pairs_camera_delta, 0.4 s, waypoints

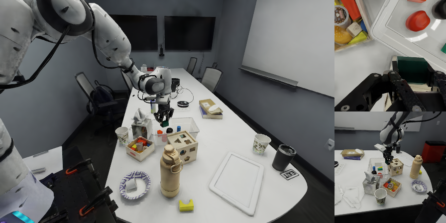R -18 77 854, 0 89 46, 81 -28 52, 41. Camera 657, 0 -89 -46

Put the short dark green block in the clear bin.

position x=+70 y=+38 z=+99 rotation rx=-0.3 ry=+1.0 rz=+0.8 grip=-40
